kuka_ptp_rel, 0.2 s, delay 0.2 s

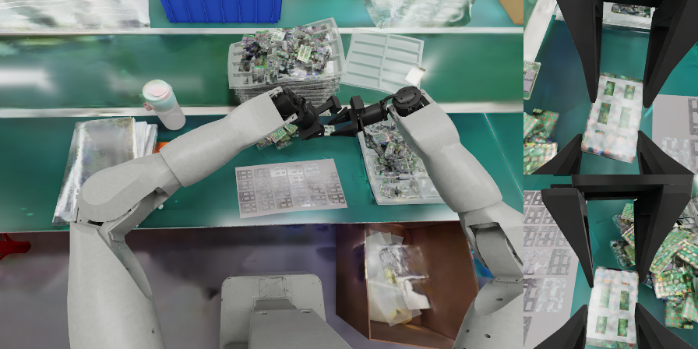R joints -68 -51 64 76 -41 -11 77, 674 -190 123, -5 84 -55, 100 8 4, 36. L joints 89 24 -93 -80 66 40 33, 675 -145 116, 12 -66 -75, -98 -17 0, 42. Camera 294 72 715, 35 -3 -94, -3 -100 2

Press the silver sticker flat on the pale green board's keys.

R: PTP_REL {A1 -0.42, A2 -0.13, A3 -0.25, A4 0.22, A5 -0.12, A6 -0.50, A7 0.15}
R: GRIP(48.2)
L: PTP_REL {A1 0.03, A2 0.00, A3 -0.07, A4 0.03, A5 0.04, A6 0.00, A7 -0.04}
L: GRIP(29.9)
